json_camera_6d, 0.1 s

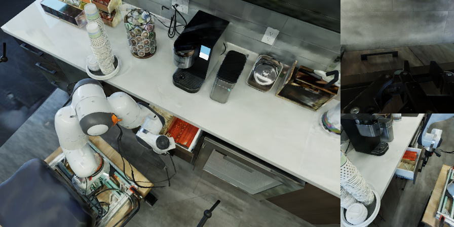R -89 225 1371, -15 26 95, -84 -53 1, 34. Camera 1198, 1 -46 -89
{"arm": {"position": [-0.089, 0.225, 1.371], "rotation": [-0.513, 0.804, -0.300, -0.845, -0.535, 0.012], "gripper": 0.034}}

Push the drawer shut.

{"arm": {"position": [-0.072, 0.209, 1.384], "rotation": [-0.509, 0.824, -0.248, -0.854, -0.520, 0.028], "gripper": 0.034}}
